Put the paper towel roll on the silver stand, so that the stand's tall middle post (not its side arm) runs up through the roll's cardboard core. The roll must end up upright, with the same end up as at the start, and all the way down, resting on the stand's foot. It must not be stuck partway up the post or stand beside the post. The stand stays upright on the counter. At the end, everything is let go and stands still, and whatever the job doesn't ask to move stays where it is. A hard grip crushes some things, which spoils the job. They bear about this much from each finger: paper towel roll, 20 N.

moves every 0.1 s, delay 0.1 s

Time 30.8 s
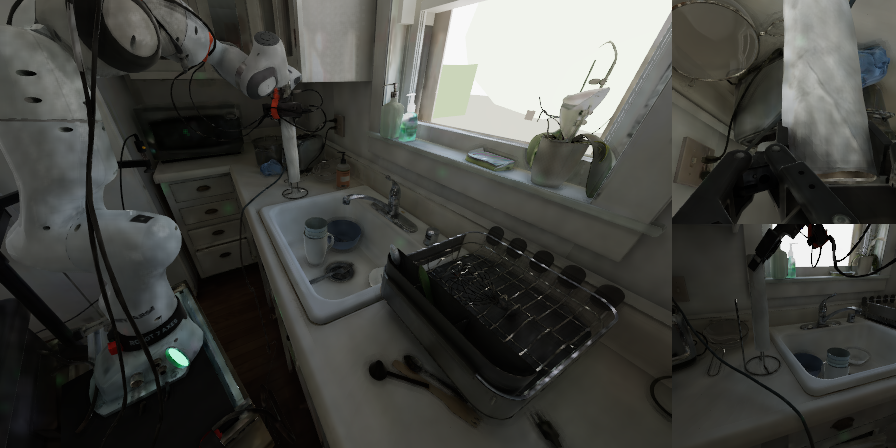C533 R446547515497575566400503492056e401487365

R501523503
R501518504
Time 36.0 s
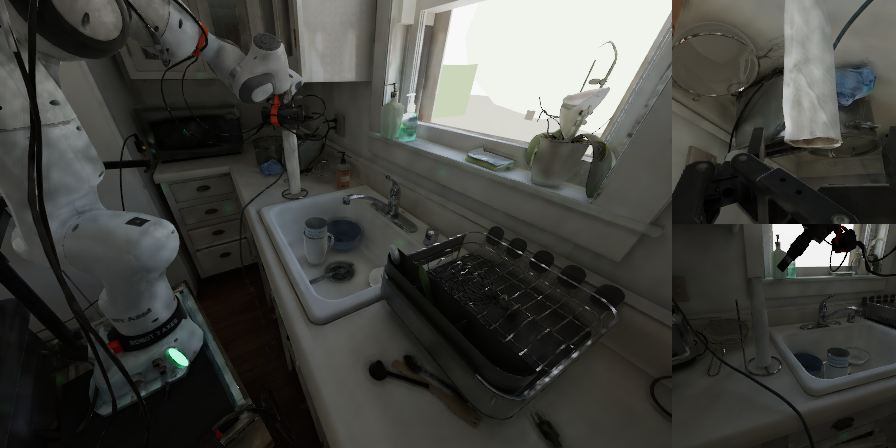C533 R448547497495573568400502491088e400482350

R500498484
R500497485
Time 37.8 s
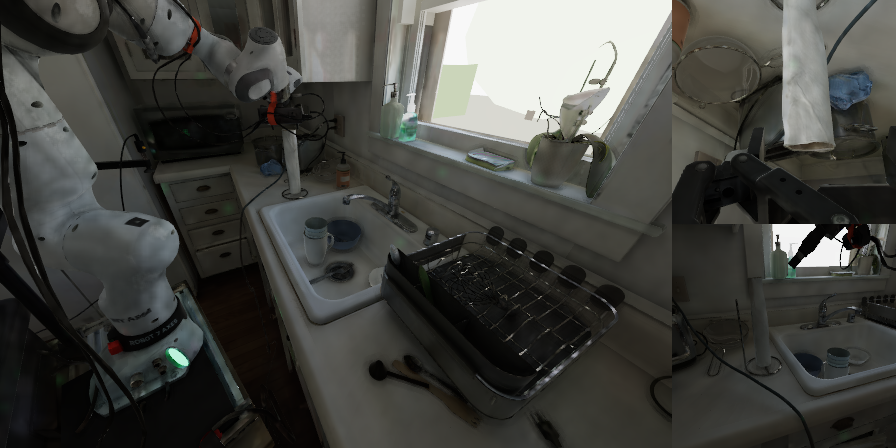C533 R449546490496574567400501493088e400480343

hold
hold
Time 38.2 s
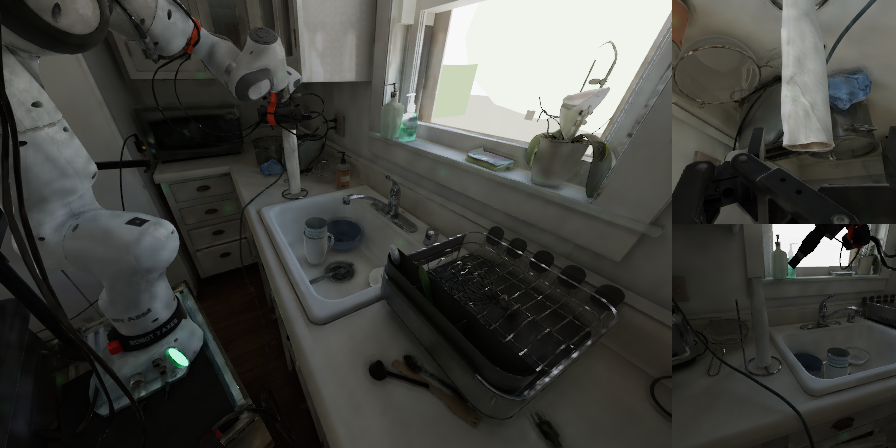C533 R448546490496574567400501492088e400480343

hold
hold
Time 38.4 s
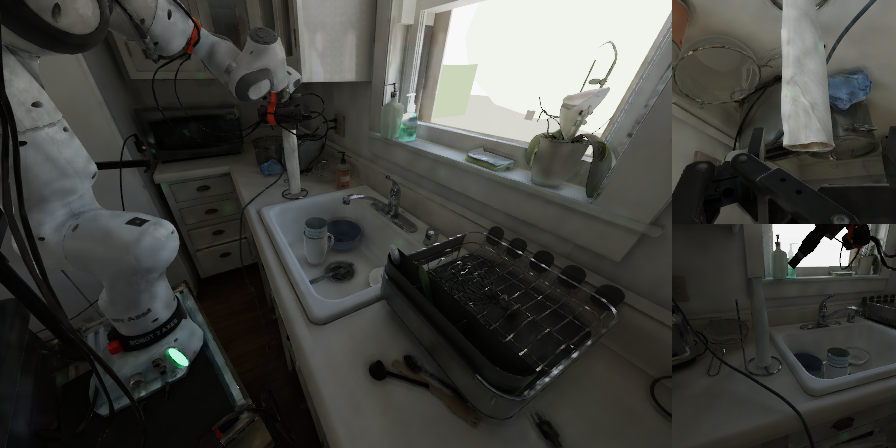C533 R448546490496574567400501492088e400480343

hold
hold
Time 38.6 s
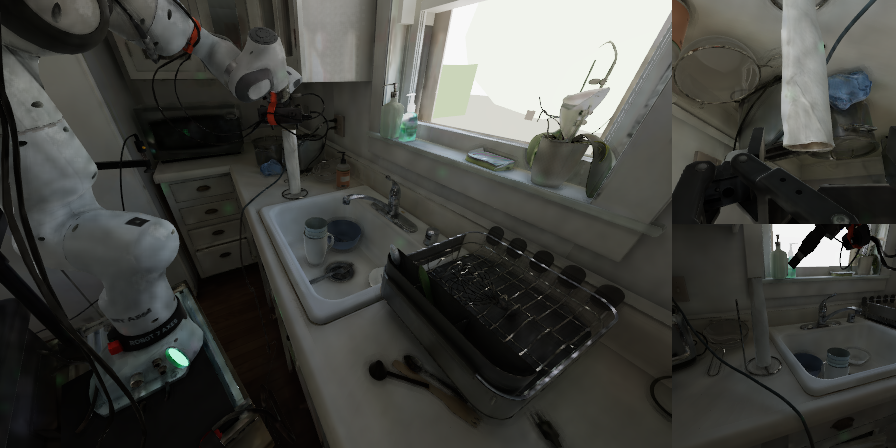C533 R448546490496574567400501492088e400480343

hold
hold
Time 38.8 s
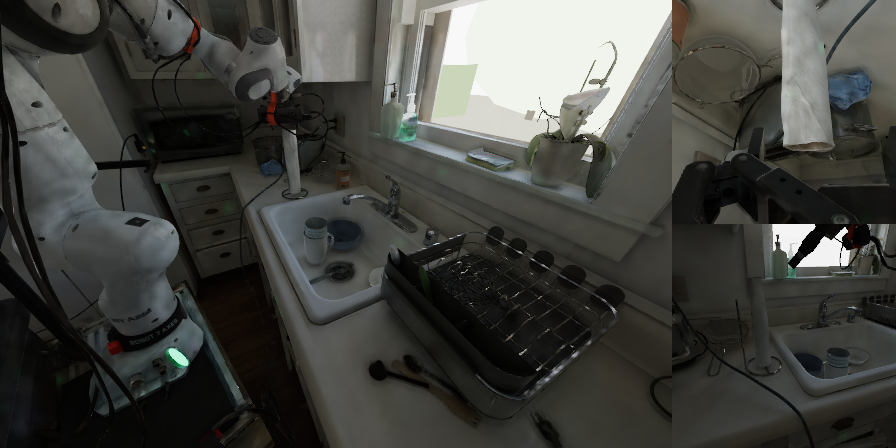C533 R448546490496574567400501492088e400480343

hold
hold
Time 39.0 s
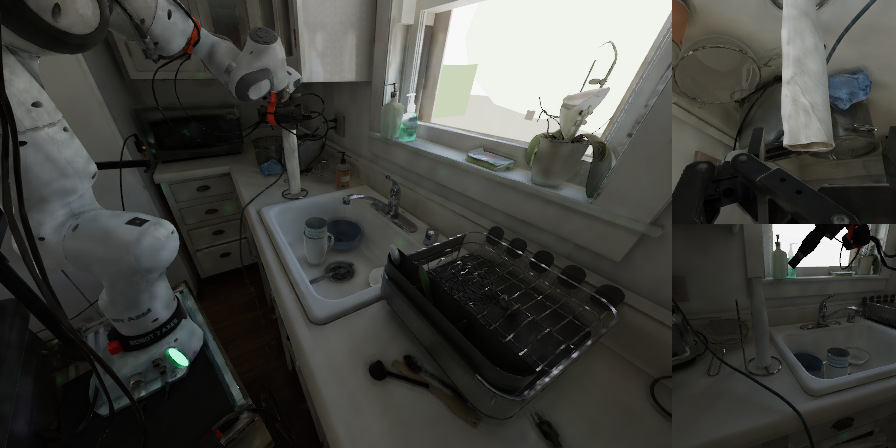C533 R449546490496574567400501493088e400480343

done
